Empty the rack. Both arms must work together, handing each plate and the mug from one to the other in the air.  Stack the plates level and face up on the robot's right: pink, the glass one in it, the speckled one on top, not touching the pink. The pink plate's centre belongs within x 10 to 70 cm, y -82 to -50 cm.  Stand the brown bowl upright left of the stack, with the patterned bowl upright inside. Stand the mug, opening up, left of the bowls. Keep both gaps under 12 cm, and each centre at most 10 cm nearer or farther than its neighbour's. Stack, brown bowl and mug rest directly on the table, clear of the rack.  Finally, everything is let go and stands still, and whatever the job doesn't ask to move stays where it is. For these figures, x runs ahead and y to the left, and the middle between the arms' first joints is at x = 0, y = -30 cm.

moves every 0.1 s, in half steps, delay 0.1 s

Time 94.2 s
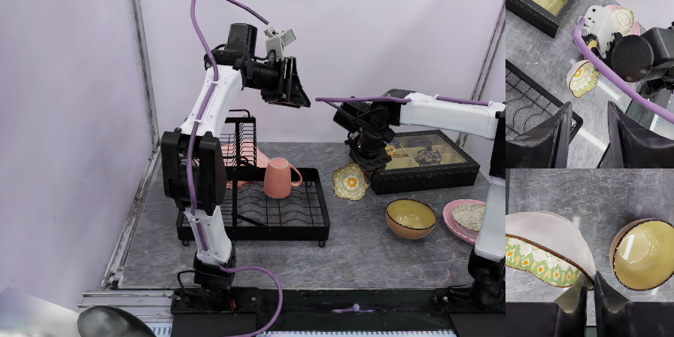C533 R579656471508586550596480519006 L535603475585535539551461423030

R563516464457512512495
R560518463456510514495
R565520464454510515495
R552516463460506513495
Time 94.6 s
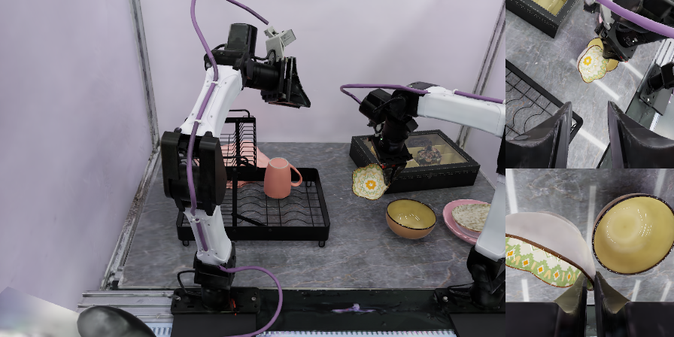C533 R591658471505594533599491510006 L535603475585535539551461423030

R565514468461512515495
R563516464458510518495
R572524460449514522495
R578526464449516522495
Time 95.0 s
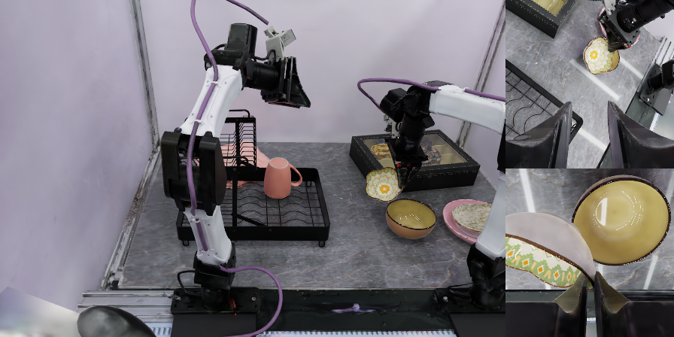C533 R602660471501598518600499501006 L535603475585535539551461423030

R551522461455508517495
R532528458455504517495
R522528460456504519495
R521526463458504518495
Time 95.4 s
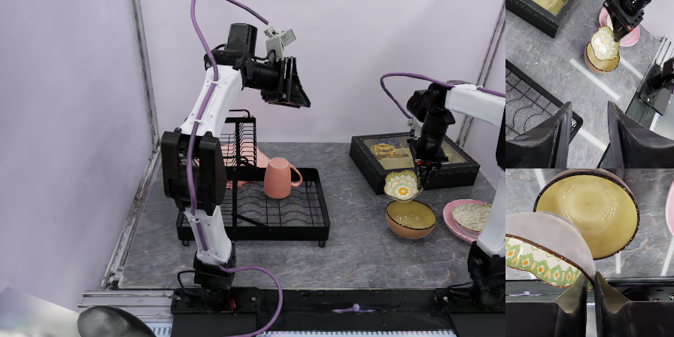C533 R613663471495600505600505492006 L535603475585535539551461423030

R524524464460506517495
R509514466469502513495
R502512464469502513495
R498510464470504515495
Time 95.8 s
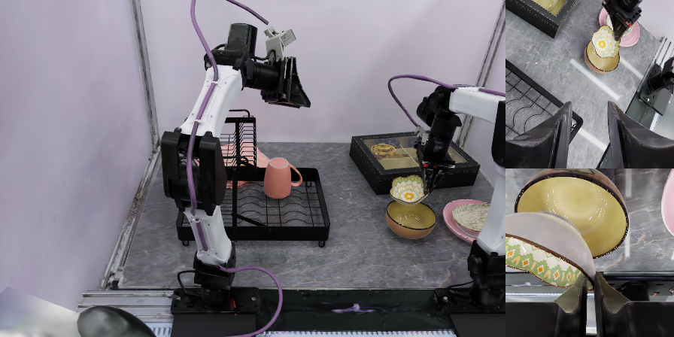C533 R618666471491600496599509487006 L535603475585535539551461423030

R500514465465506515495
R504516468465508515495
R501514467465506515495
R499508468468506516495
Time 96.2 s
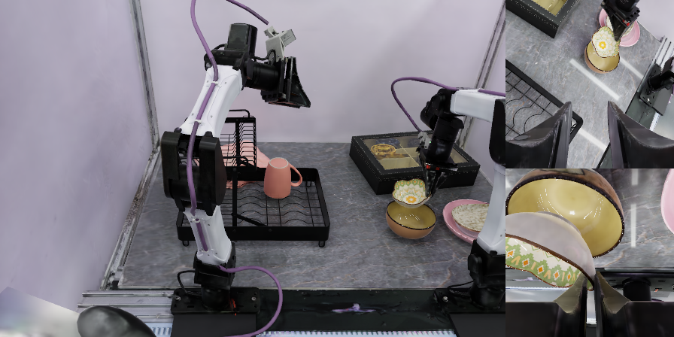C533 R620668471488599490598510483006 L535603475585535539551461423030

R495502467471504514495
R489496470475502513495
R487492471479502511495
R486492471479500511495
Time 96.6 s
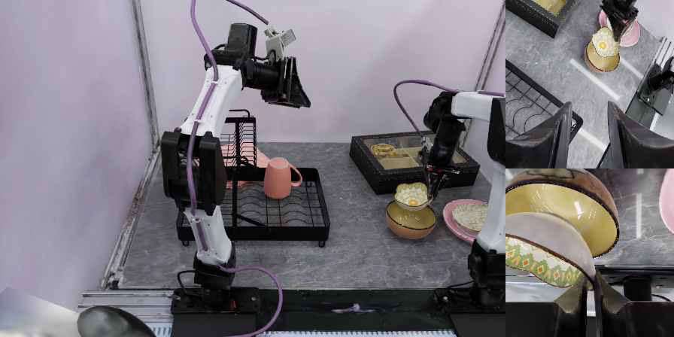C533 R621670470486598485597511481006 L535603475585535539551461423030

R486492473481500510495
R486492473481500510495
R490490476482502510495
R492488482488502507495
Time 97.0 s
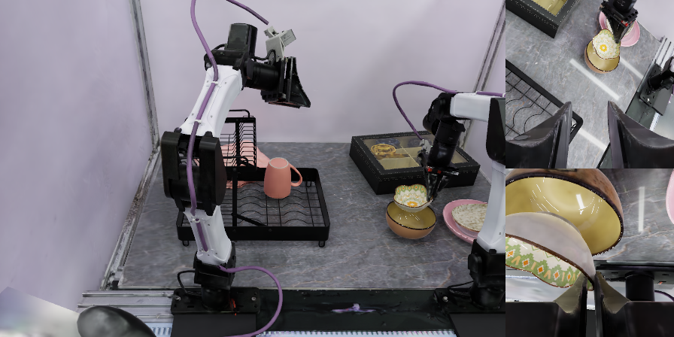C533 R620670469483597481597513480006 L535603475585535539551461423030

R497488488493502503495
R499492494
R500498496
hold
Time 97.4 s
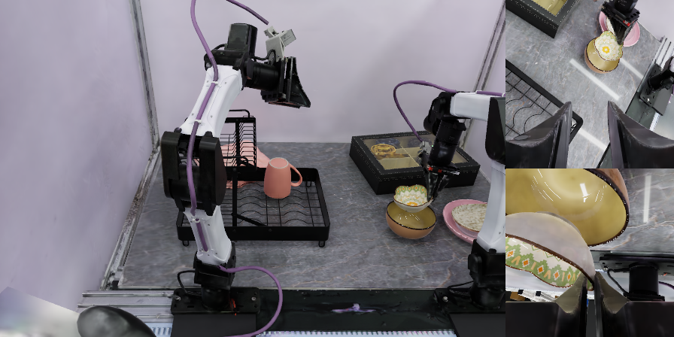C533 R619669467480595477597515479006 L535603475585535539551461423030

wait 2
R501522497502502499495
R500542496504504498495
R500564496504506498495
R501576497506506498495
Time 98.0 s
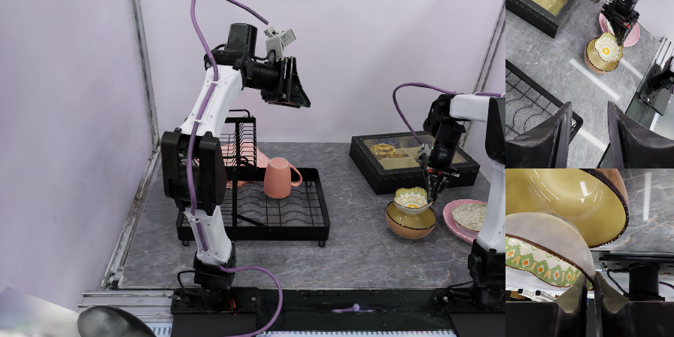C533 R619671466480595475597514479006 L535603475585535539551461423030

R501568508508506499495
R501558513510504498495
R500546515508504499495
R501542513506504499495
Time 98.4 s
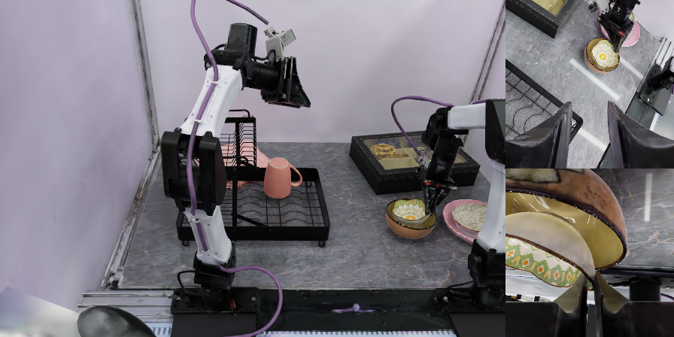C533 R619679465480595476596515478006 L535603475585535539551461423030

R501534508
R502526504
R501518502502504499514
R500516500502502499512
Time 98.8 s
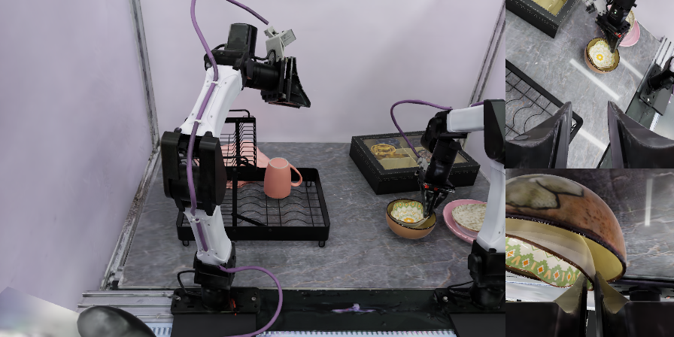C533 R619682466480596478596515478006 L535603475585535539551461423030

R501514497499502498511
R501514497
R502514499
R503510501
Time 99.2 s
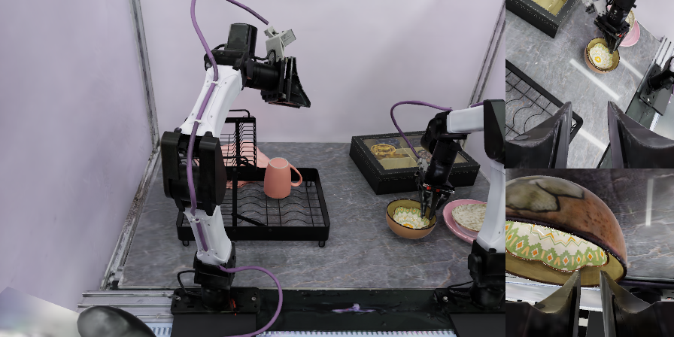C533 R619683466480595478596515478018 L535603475585535539551461423030

R501508502
R503504501
R505478502
R506452504
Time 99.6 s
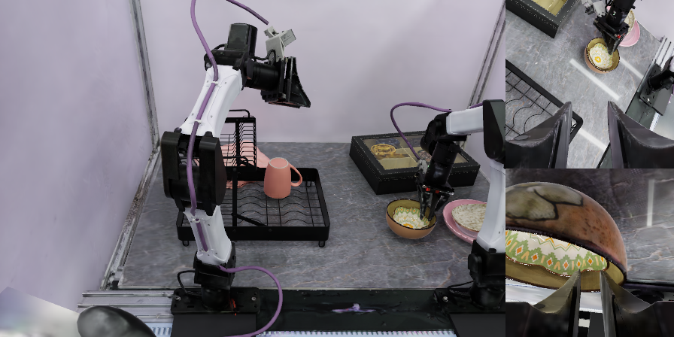C533 R619684466480596478596515477018 L535603475585535539551461423030

R507430506504498500540
R508414509507496501540
R499424507518488507540
R485434506530478513528
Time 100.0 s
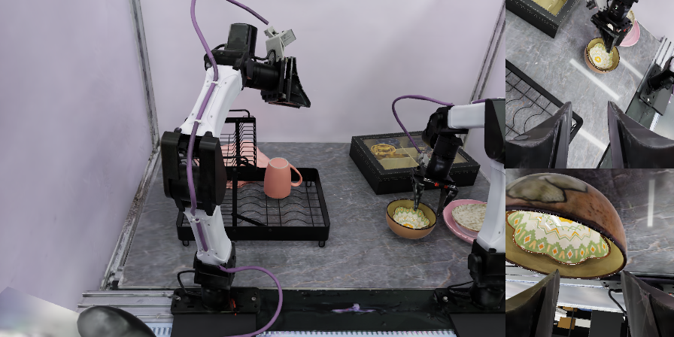C533 R619679468480596479596515477058 L535603475585535539551461423030

R466446512538470518524
R448456520544466522512
R432470529547464523500
R419480535548462525500
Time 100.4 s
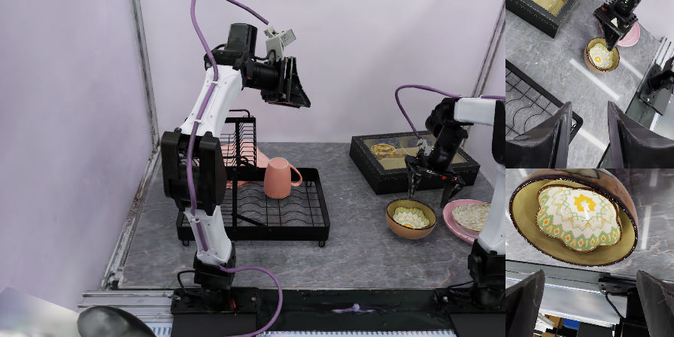C533 R616672469475597492596524489084 L535603475585535539551461423030

R412480544550464526500
R409478552555464527500
R404476556555464527500
R401474560557464528500
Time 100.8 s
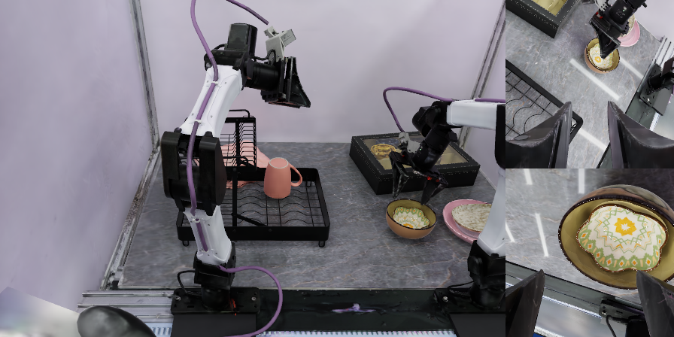C533 R605672472466594504594533509084 L535603475585535539551461423030

R398472561557464528500
R396470562558464529500
R422468551547474523500
R420464552550474524500
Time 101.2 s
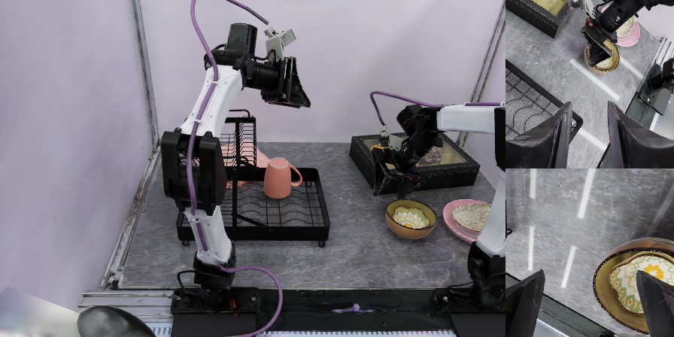C533 R593673478456588516588539529084 L535603475585535539551461423030

R416462553550472524500
R427464544544474521500
R416460547547472523500
R413464550550470524500
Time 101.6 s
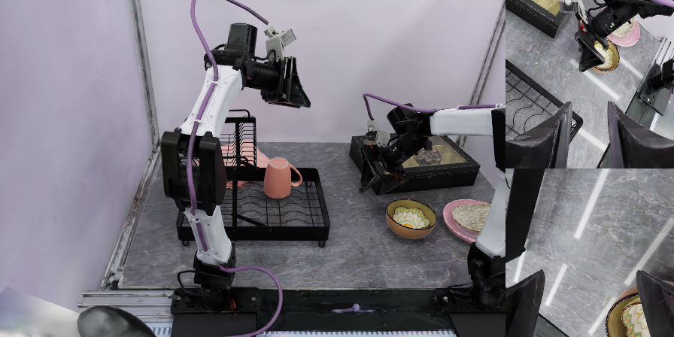C533 R584672483448582525581539543084 L535603475585535539551461423030

R427470542542474521500
R417470544544470522500
R410470549547470523500
R423474539541474519500
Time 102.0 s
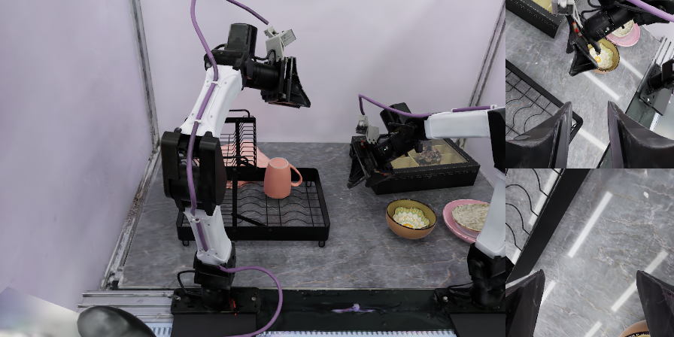C533 R575671487439573531574538556084 L535603475585535539551461423030

R415472541544470521500
R410468545549468523500
R424466541542474521500
R415466541547470523500
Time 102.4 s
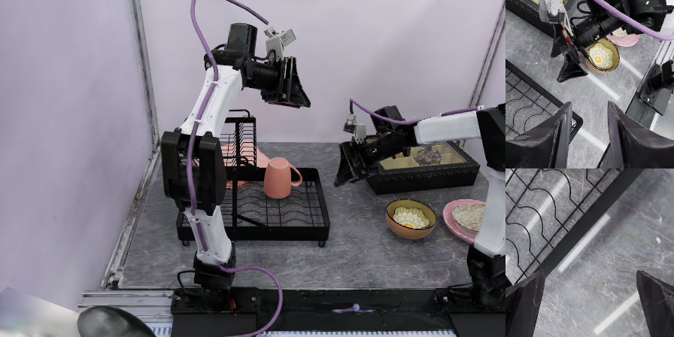C533 R565672491431564533565534569084 L535603475585535539551461423030

R410460543550470526500
R394460547556464528500
R386462544558462529500
R388456543560462529500
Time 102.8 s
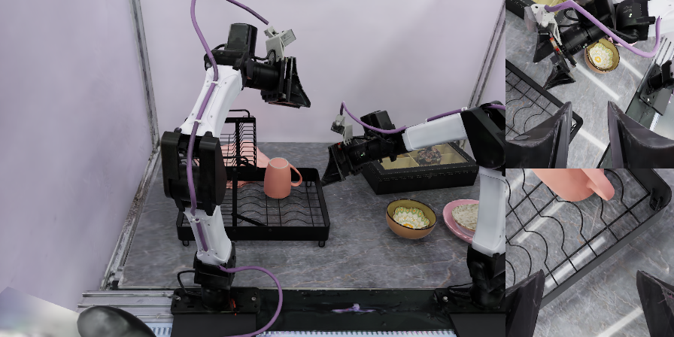C533 R555673496423554533554528580084 L535603475585535539551461423030

R395440545561466531500
R404428545558470529500
R409420541555472531500
R411420531549472529500
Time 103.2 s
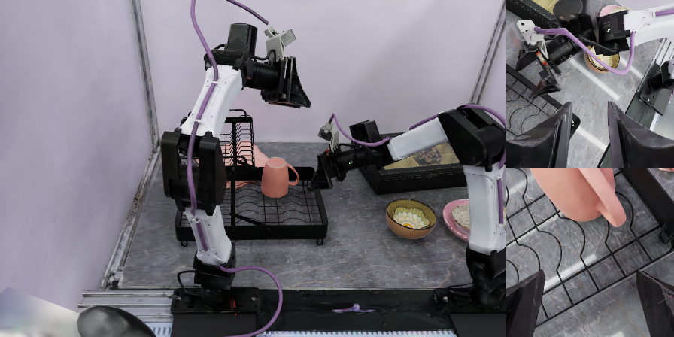C533 R547678500417545532544519588084 L535603475585535539551461423030

R415420521547472528500
R423420513541474526500
R428422509539476525500
R429422506536476524500
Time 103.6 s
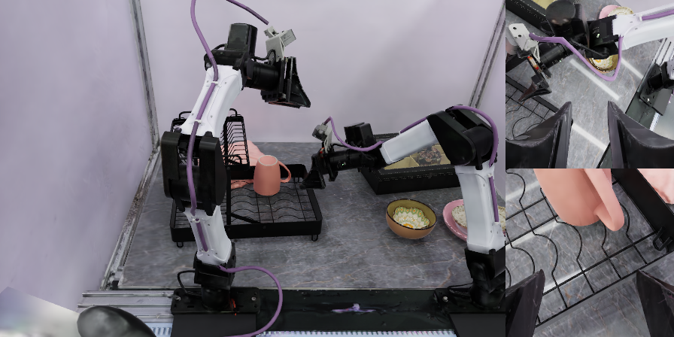C533 R542678503413539532539512591084 L535603475585535539551461423030

R431424506535476522500
R432428503535476522500
R437428501533478521500
R443430498530478520500
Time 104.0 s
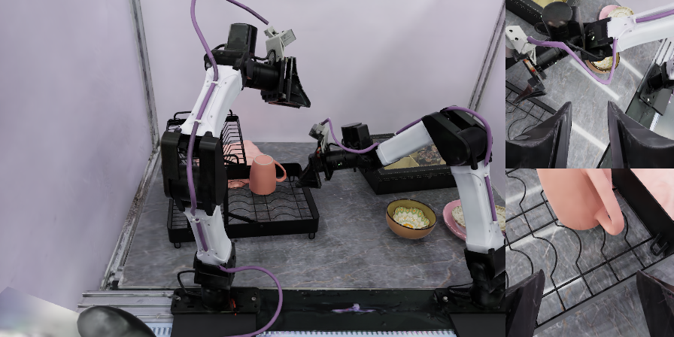C533 R539678505411535531536508593084 L535603475585535539551461423030

R448430496527480517500
R450430495525482518500
R452432494525482518500
R452432494524482516500
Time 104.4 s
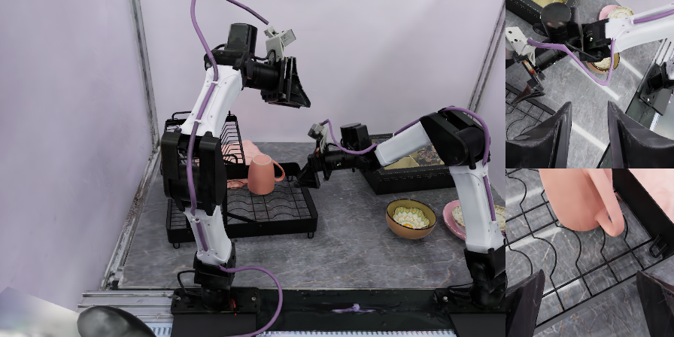C533 R538678505411533530534507594084 L535603475585535539551461423030

R455434495522484517500
R465442495519488514500
R497476508509500505500
R521504519501508497500
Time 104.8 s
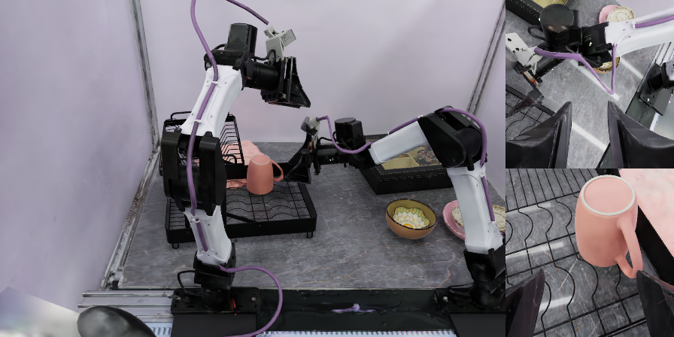C533 R528669502405522522522499597084 L535603475585535539551461423030

R523510518497510497500
R522510517496510495500
R518510512496508495500
R511510506496506495500
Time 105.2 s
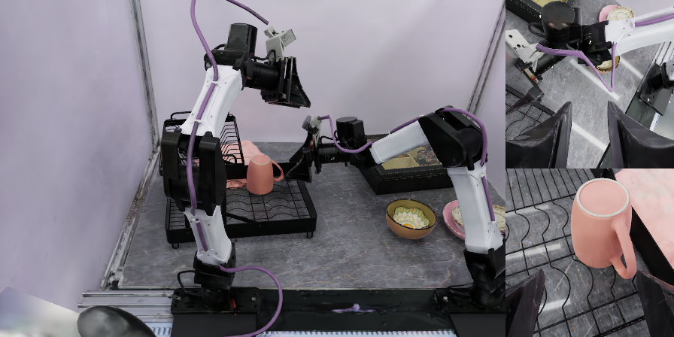C533 R530668504405521523523498597084 L535603475585535539551461423030

R506510499497504497500
R505510496497504497500
R505508496
R504508494
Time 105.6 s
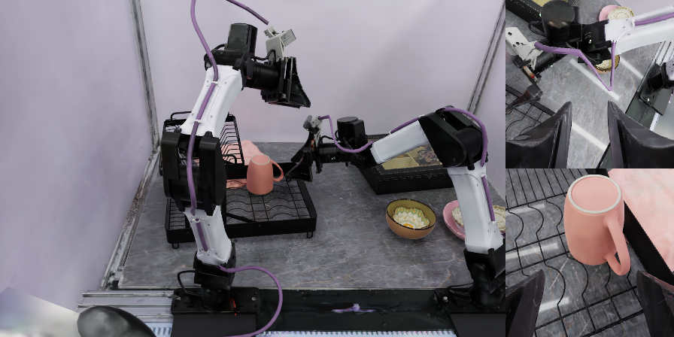C533 R531669505406522525526498597084 L535603475585535539551461423030

R500502496
R500498496
R498494496
R498494496
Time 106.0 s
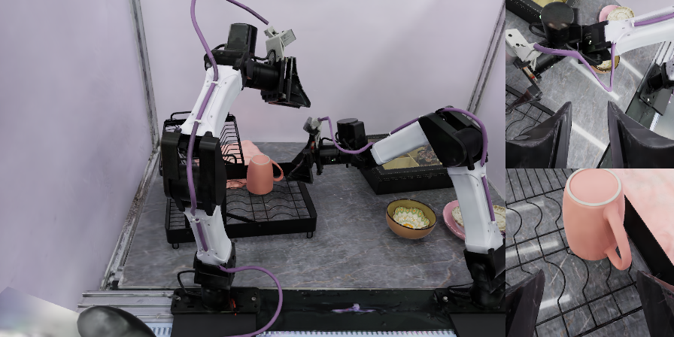C533 R531670504406524526526499596084 L535603475585535539551461423030

R498494496
R499494498
hold
hold
hold
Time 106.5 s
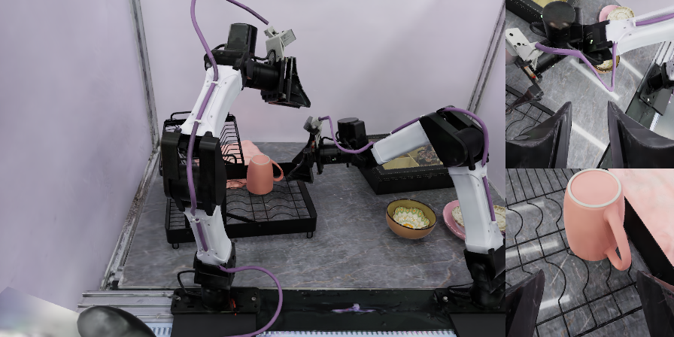C533 R531669504406523526526498596084 L535603475585535539551461423030

hold
R480496515504498500500
R460492528508496499500
R434492539506488499500
R411502542504478500500
R421528525498476496500
R427552503489478494500
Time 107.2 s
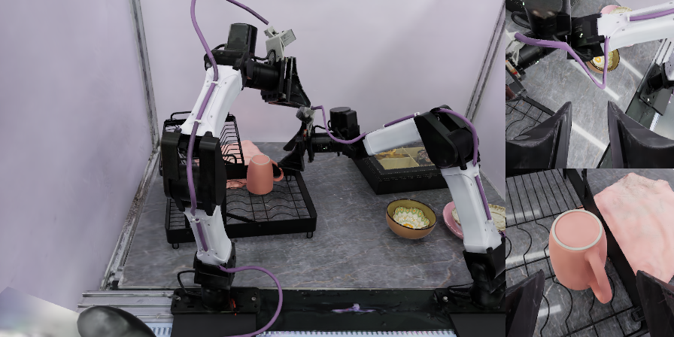C533 R523663512405519525524494597084 L535603475585535539551461423030

R431558490484482494500
R430546493488488497500
R430540493490490498500
R441538495492494497500
